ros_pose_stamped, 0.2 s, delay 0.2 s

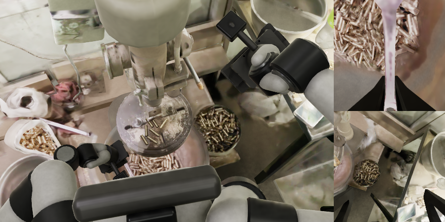R 286 -257 619, 60 -2 -80, 47 -80 37, 89. L 246 79 152, 2 -34 -94, -33 89 -32, 12. Camera -78 -10 1203, 42 -8 -91, -19 -98 0
right_pose: {position: {x: 0.2863, y: -0.2569, z: 0.6188}, orientation: {x: 0.902, y: 0.294, z: 0.298, w: 0.107}}
right_gripper: {position: 0.0890}
left_pose: {position: {x: 0.2460, y: 0.0791, z: 0.1521}, orientation: {x: 0.165, y: -0.971, z: 0.170, w: 0.018}}
left_gripper: {position: 0.0124}

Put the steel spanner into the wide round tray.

right_gripper: {position: 0.0888}
left_pose: {position: {x: 0.2545, y: 0.0668, z: 0.1313}, orientation: {x: 0.169, y: -0.970, z: 0.174, w: 0.013}}
left_gripper: {position: 0.0000}
